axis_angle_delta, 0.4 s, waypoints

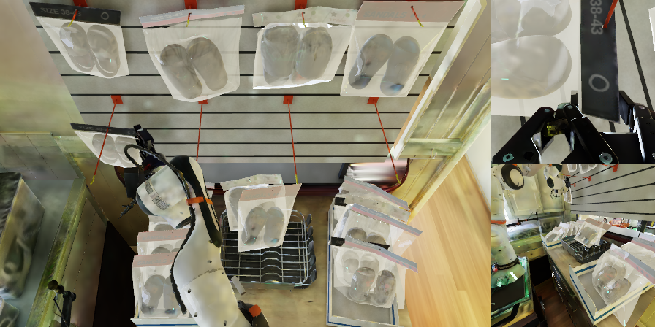R 728 357 637, 83 55 9, 1 -18 98, 45. Camera -16 2 1504, 59 2 -80, 3 -100 0

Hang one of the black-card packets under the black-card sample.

position: 0.0 -0.1 0.0; rotation: 1.00 0.07 -0.01 0.4; gripper: 6.8
